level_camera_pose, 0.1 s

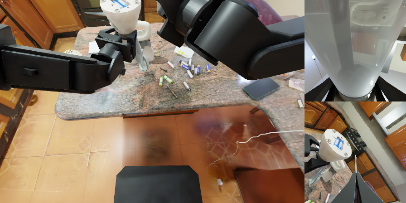R 16 139 320, -49 12 87, 51 -76 39, 1. L -86 266 409, 32 -6 95, -95 -2 32, 58. Base. Camera 520, -1 87 49, 100 1 0
R504535330451512587551424539001 L478566352532494595405498532058 B500500500

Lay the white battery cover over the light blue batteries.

R501533332447513584532412534000 L479566352532494595405498532018
